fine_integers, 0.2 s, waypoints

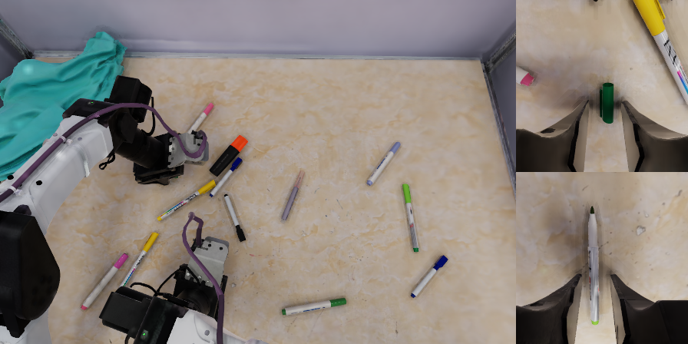R 179 89 17, 41 -12 -91, -26 -97 2, 31. L 441 184 17, 1 -41 -91, -100 -5 1, 32. Camera 163 -17 747, 36 1 -93, 1 -100 -1
17877,8911,1706,29722,-3867,6594,3149,44071,18407,1688,20385,-19317,4339,3164

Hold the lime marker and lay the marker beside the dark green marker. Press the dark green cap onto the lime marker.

17716,9001,1288,29794,-3898,6463,0,44005,18503,1290,20402,-19282,4246,0
